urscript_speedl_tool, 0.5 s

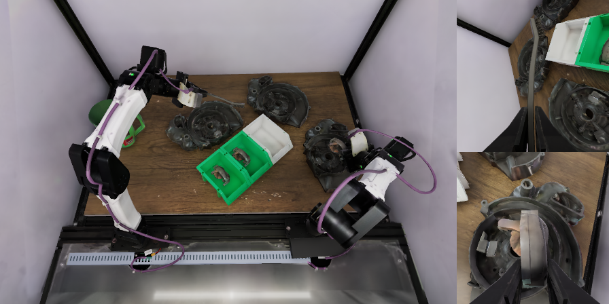R 405 789 405, -14 72 68, 92 -17 36, 22. L -96 620 538, 81 53 25, -26 71 -65, 6. Camera 916, -2 89 46, 100 2 0

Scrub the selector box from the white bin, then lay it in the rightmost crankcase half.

speedl(in_tool([0.002, 0.002, -0.001, -0.01, 0.00, -0.01]), a=5) # right
rq_move(255) # right
speedl(in_tool([0.001, -0.001, 0.000, 0.00, 0.00, 0.00]), a=5) # left
rq_move(255) # left
